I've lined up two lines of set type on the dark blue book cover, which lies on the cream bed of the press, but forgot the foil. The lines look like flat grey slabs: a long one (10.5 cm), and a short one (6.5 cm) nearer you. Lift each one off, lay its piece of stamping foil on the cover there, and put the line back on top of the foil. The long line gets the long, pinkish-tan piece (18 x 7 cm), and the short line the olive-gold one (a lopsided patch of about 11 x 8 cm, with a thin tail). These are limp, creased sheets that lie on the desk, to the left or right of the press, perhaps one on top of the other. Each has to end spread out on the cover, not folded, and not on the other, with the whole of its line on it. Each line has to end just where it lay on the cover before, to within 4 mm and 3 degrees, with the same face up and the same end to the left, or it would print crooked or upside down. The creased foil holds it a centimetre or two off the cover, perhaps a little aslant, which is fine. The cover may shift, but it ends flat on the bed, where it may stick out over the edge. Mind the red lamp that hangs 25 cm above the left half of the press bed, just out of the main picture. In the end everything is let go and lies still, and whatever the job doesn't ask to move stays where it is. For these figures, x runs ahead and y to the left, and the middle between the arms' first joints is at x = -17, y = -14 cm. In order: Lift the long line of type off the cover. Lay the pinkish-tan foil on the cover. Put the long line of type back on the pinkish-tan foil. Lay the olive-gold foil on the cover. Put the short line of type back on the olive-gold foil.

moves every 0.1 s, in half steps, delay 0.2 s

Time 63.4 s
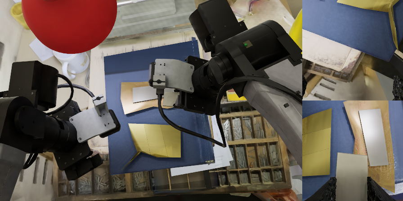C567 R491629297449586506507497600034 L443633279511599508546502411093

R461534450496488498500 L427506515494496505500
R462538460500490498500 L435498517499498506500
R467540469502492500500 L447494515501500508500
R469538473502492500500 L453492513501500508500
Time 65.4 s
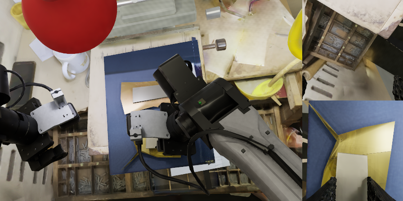C567 R480643280451587496493501600034 L421637283507600505553500415093

R498504502
hold
hold
L504500498
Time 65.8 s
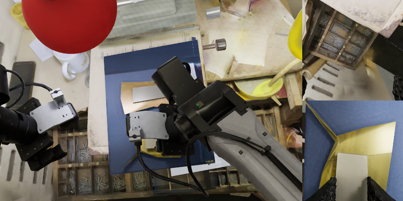C567 R479644280451587497493500600034 L421637283507600505553501415093

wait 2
L502500498
R498504498
R498508498 L502500498
R496512498 L502500498
R496514500
R496510502
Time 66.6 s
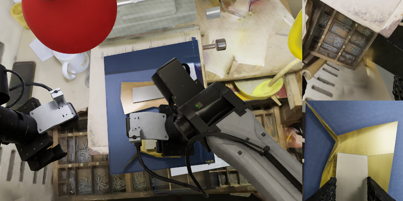C567 R479644279451587496493500600034 L421637283507600505553500415093

R496508502
R498506502
R498506502
R498504502500498500514
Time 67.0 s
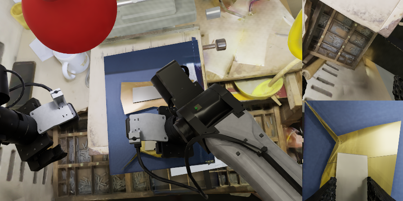C567 R479645279451587496493500600034 L421637283507600504553500415093

R498502502
R498502502500498500496
R498502502500498500492
R500502502500498500495
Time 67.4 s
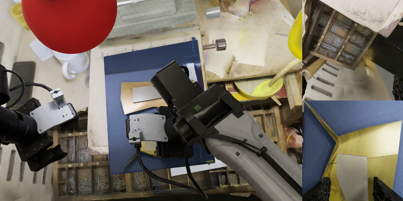C567 R479645279451587496493500600046 L421637283507600504553500415093

hold
hold
hold
hold
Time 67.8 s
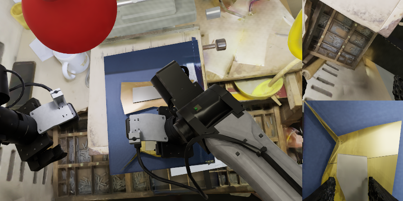C567 R479645279451587496493500600037 L421637283507600504553500415093

hold
hold
hold
hold
R498494500
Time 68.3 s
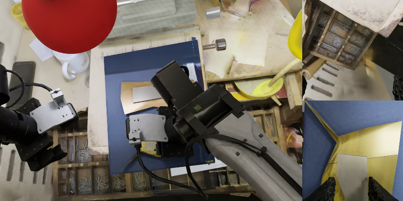C567 R479645279451587496492500600037 L421637283507600504553500415093

R498484500
R504464496500500500500
R509448487500500500500
R527434465498502500523
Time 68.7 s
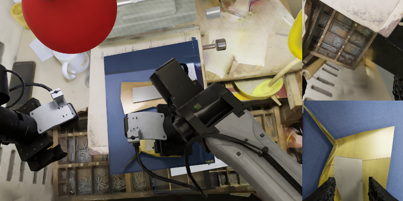C567 R478643281450586498492497600037 L421637283507600504553500415093

R543418447498502502523
R559414430498502502513
R566418421
R567444423
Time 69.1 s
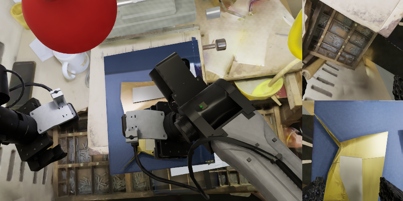C567 R479635279449586500492496600059 L421637283507600504553500415093

R572472418490500497500
R572486414487500495500
R570490416489500495500
R570488414492498497500
